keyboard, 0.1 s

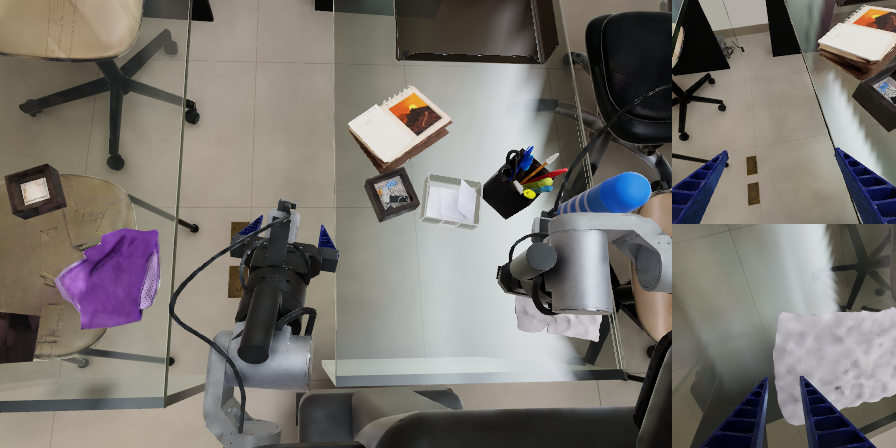R 401 814 93, 22 97 6, 95 -21 -22, 31. L -28 756 195, 10 59 80, 99 1 -14, 103. Camera 841, 6 97 25, 100 -6 0

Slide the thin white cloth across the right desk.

R> f2 w1 x1
